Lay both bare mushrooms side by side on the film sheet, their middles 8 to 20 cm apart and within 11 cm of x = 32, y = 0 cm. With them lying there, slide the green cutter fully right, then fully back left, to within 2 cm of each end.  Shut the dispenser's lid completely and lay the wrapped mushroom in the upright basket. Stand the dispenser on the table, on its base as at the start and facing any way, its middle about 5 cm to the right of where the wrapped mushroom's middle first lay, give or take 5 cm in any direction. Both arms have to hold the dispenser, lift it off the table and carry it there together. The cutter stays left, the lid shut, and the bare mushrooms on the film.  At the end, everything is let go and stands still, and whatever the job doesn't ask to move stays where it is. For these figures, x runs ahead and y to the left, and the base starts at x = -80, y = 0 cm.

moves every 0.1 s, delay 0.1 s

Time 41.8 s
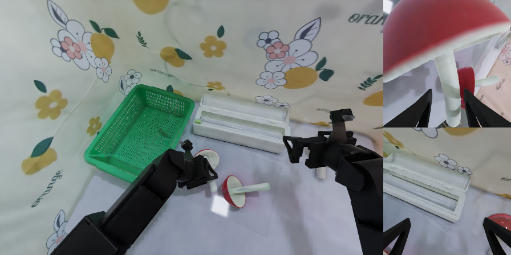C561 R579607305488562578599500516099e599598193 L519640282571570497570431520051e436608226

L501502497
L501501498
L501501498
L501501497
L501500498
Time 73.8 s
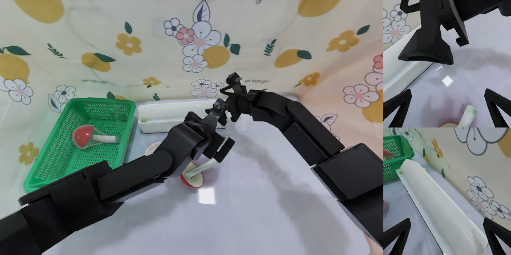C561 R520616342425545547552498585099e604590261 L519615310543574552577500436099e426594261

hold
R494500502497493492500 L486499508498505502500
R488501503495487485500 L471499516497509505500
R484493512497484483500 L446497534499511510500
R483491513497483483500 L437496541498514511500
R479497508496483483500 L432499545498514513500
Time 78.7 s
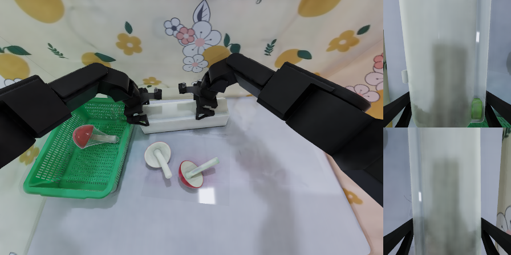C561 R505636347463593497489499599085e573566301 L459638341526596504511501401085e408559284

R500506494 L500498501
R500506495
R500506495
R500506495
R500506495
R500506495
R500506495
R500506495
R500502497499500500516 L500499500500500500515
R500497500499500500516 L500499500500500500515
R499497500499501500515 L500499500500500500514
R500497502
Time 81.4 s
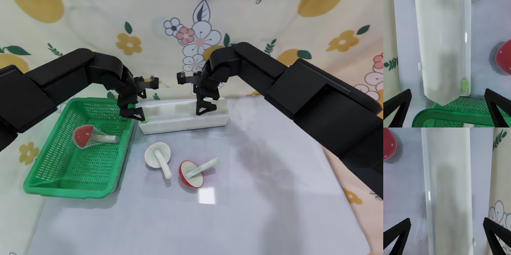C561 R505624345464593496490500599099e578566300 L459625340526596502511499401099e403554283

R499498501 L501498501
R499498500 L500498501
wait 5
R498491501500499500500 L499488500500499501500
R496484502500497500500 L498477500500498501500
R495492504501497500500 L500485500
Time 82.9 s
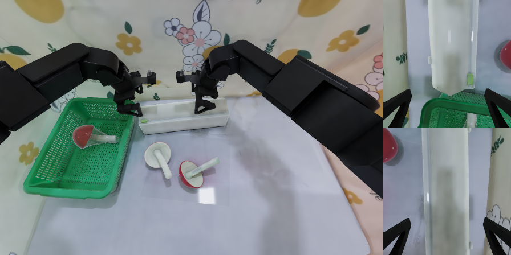C561 R504624346462592495488500599099e576565301 L457623342525597506513502401099e402553282

R499503499 L506506496
R499503498 L507505496
R498503498 L507505496
R498503499 L507505496
R500502499 L505505496
L502505496
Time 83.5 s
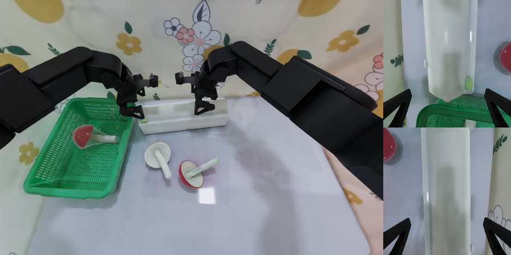C561 R504625346463593495487500599099e576565301 L458624341525597505513501401099e403554283

L500503497
hold
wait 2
R501510500500499501500 L501510498500499499500
R500521499500498501500 L502521497500498498500
R503528499 L500528496
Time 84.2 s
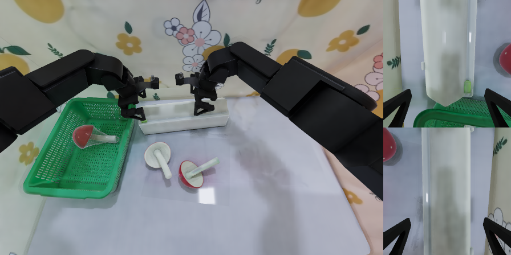C561 R504628347461592495486499599099e575565301 L459629340526596505514501401099e404556282

R500526498 L500526498
R499522498 L499519501
R500519498 L499517500
R500512499 L498510500
R499506498 L498504500
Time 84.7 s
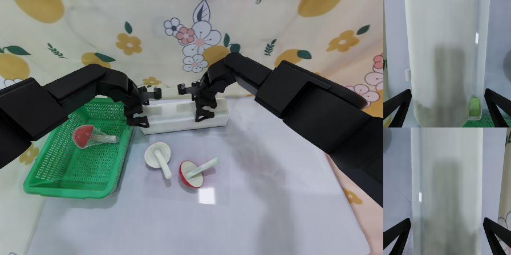C561 R504638346462592494485500599099e572565301 L459638340527596504515500401099e407560282

R498502499500500500460 L498499501500500501460
R498501499500500500460 L499499501500500501460
R499501498500499500460 L499499501500501500460
R498501498500500500460 L499499501500501500460
R499501499500500499460 L498499501500500501460
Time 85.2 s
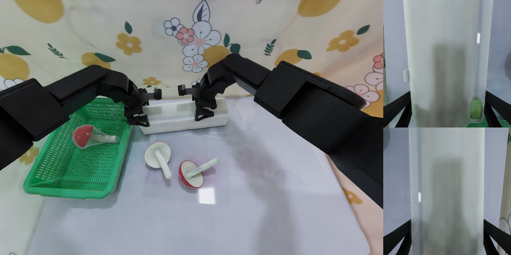C561 R504638346462592495486500599085e571565301 L459638340527596504515500401085e407560283

R498501498500500500460 L499500500500500501460
R498501498
R498501498
R499501498
R499501498
R499501498
R499501498
R499501498
R499501499
R499501498
R508491500 L508490501
R516480501 L517479502
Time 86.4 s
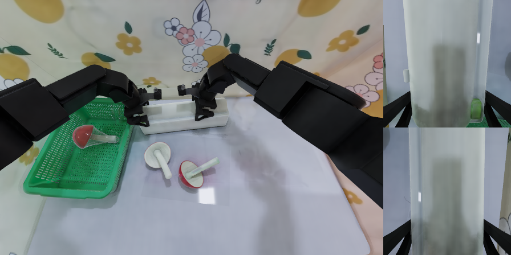C561 R504638346464593495485500599085e573565301 L459638339525597503515499401085e408561283

R530474504500499501490 L531473503
R538470510502498502490 L538469508503499498490
R548476513502492502490 L551474502503493498490
R553480516502486501490 L557480494503487498490
R556483515501486499490 L563487489503486496490
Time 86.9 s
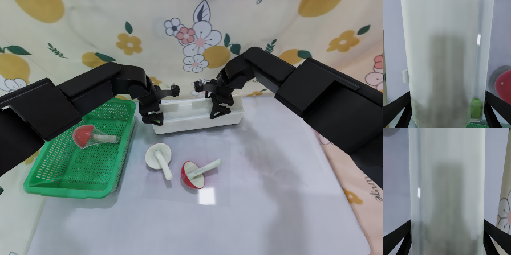C561 R524632348462592490476500597085e584561301 L479631337522597504524499403085e414565285

R554488509500488499490 L561489488502488496490
R556491505500488499490 L563491485502488496490
R558490504501487499490 L567491483503487496490
R557488503501486499490 L567490482503487496490
R557490501500487498490e514466504 L568490480501488496490
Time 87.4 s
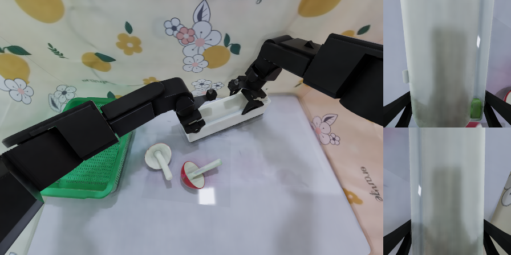C561 R549632349464592482453499589085e591546304 L508632328520597511546500411085e431577284

R556491500500488498490 L568492480501489497490
R557492500501488498490 L567493480501489497490
R557492498500489498490 L568494480501490497490
R558494497500490498490 L569494480501490497490e561505500
R548496499500492498490 L557497485501491497490e552499502
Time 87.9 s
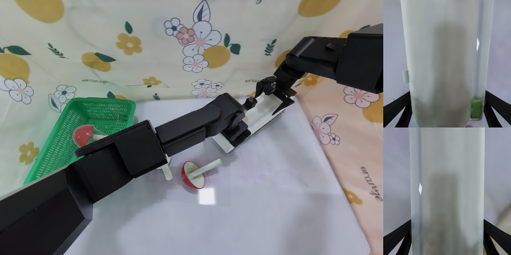C561 R572632348469592475436499577085e597539304 L537632319518597515563500423085e453587283

R537499501501494499490 L545499491502493498490
R523501505 L525503499502497499490
R516506503 L514508500
R507511502 L505511501e503496504
R503514501 L502513501e501495505
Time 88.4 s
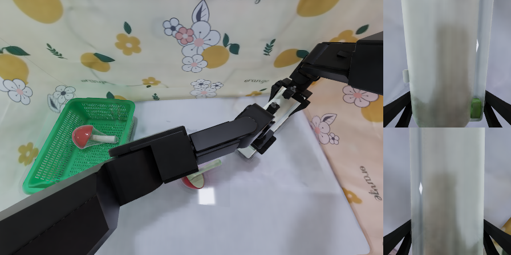C561 R585635347472593474430499572085e599539303 L552636316518597518569500428085e469587283

R501507503500501500516 L499506501500500500516
R500500504500501500516 L498501503500500500515
R499500502500501500515 L498501501500500500515
R502499502 L499499502
R503498501 L499498502
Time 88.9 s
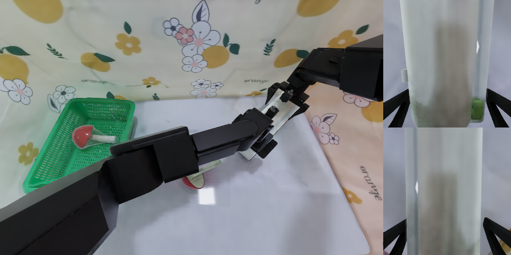C561 R585638347472592474430499571099e596542304 L553639315519597518569500428099e470586283

R503498501 L499498502
R502498501 L499498502
R502498501 L499498502
R502498501 L499498502
L500498501
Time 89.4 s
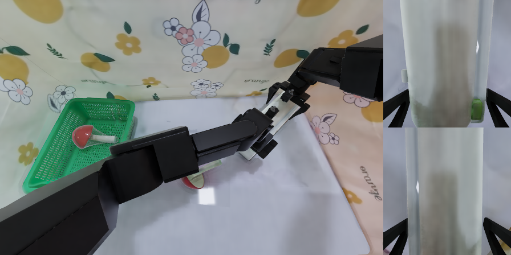C561 R585638348472592474431500572099e596542304 L553639315519597518569500428099e470586283

L499499501
hold
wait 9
R502488502 L502487502
R503477503 L503476503
R504464507 L507464506
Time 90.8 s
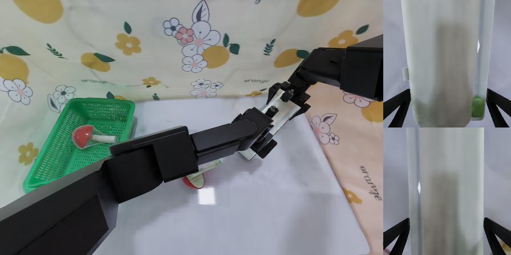C561 R585636347472592473431501572099e597540304 L552636315517597517569501428099e470584285

R507457510 L509460506
R505464507 L510464505e504477519
R504472504 L510469504e504475520
R502485501 L506480504503502500500
R503493501 L505494496
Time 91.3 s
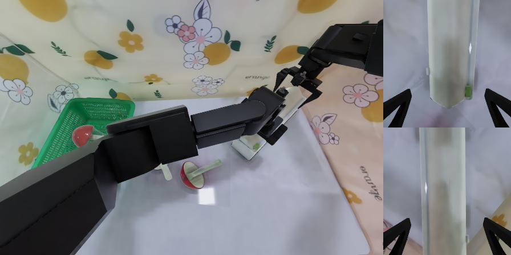C561 R586622350471592474431499573099e602531303 L554620320519596519570500429099e470577292

R504497500 L504501493
R504498499 L504502493
R504498500 L504502493
R504498500 L504502493
R503497501 L503502494
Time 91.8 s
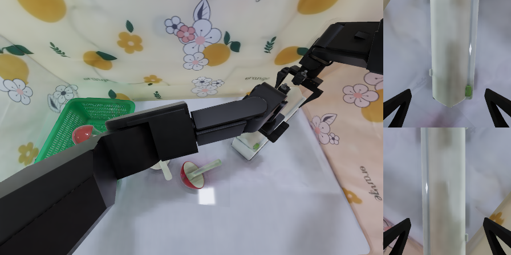C561 R587622350472592473431500572099e602530303 L554621320519596519570501429099e470576292

R502497501 L503501495
R501498501 L503499496
L503498498
L502499499
hold
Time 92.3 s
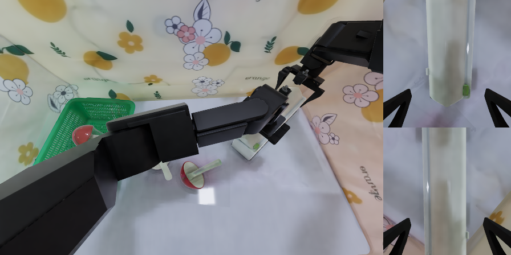C561 R588621350472592474431499572099e603530303 L555621319519596518570500428099e470576292

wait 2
B495500500
B491502500
B486503500
B483504500
B482505500
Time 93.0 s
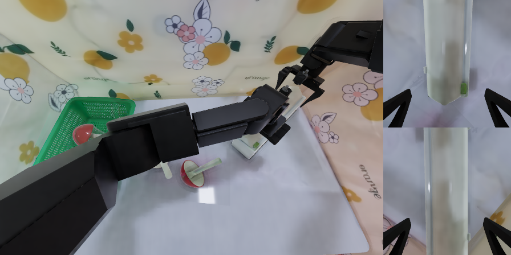C561 R588621350472592474431499572099e602530303 L555621318519596518570500428099e470576292

B481506500
B481506500
B481506500
B482506500
B482506500
